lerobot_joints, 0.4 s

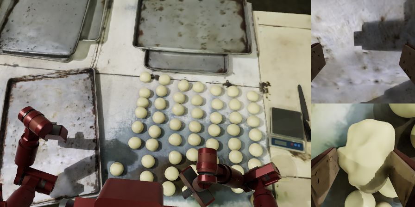R joints 146 -84 -135 -120 69 137 -41, 192 -186 63, 4 3 -100, 76 64 5, 43. L joints 51 83 -71 -108 -26 139 -31, 349 414 64, 4 1 -100, -1 -100 -1, 74. Camera 22 -39 1114, 46 3 -89, 9 -100 2
{"right_j1.pos": 146.4, "right_j2.pos": -83.5, "right_j3.pos": -135.1, "right_j4.pos": -120.3, "right_j5.pos": 69.0, "right_j6.pos": 136.9, "right_j7.pos": -40.8, "right_grip.pos": 58, "left_j1.pos": 51.0, "left_j2.pos": 82.6, "left_j3.pos": -70.7, "left_j4.pos": -108.0, "left_j5.pos": -25.8, "left_j6.pos": 138.8, "left_j7.pos": -30.9, "left_grip.pos": 100}

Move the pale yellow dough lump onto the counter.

{"right_j1.pos": 146.0, "right_j2.pos": -80.3, "right_j3.pos": -140.6, "right_j4.pos": -120.3, "right_j5.pos": 67.4, "right_j6.pos": 130.4, "right_j7.pos": -41.0, "right_grip.pos": 55, "left_j1.pos": 51.0, "left_j2.pos": 82.6, "left_j3.pos": -70.7, "left_j4.pos": -108.0, "left_j5.pos": -25.8, "left_j6.pos": 138.8, "left_j7.pos": -30.9, "left_grip.pos": 100}
